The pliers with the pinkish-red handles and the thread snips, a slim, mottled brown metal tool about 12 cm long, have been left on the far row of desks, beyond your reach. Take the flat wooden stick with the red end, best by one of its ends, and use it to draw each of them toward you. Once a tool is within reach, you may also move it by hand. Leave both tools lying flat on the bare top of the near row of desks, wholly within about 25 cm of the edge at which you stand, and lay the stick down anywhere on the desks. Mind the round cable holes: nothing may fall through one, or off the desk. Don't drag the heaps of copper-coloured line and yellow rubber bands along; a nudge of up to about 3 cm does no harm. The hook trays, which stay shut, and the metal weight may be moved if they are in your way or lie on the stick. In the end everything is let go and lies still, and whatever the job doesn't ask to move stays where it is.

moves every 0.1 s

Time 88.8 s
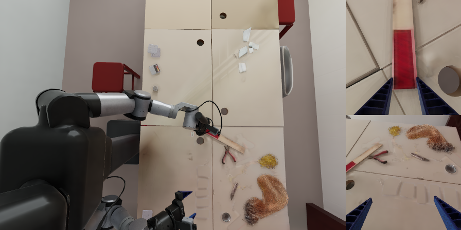C585 R529672156580559513516500401104e424666147 L561727241551580469449500414041e464650275

L495500477500510501490e508493498
L495499481501510500490
L493500481501510500490
L492500478500510500490
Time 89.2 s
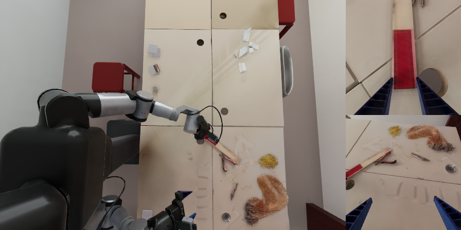C585 R529672156580559513516500401104e424666147 L558727232546580462436500423041e467648274

L490501478500510500490
L489501479500510501490
L488500479500510501490
L488499479500510500490
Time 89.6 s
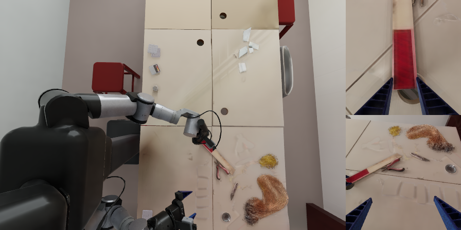C585 R529672156580559513516500401104e424666147 L554727223540580456426500433041e467648271

L487500480500510500490
L486500480500511501490e504496500
L486500481500511501490e504496501
L487500485502510499490
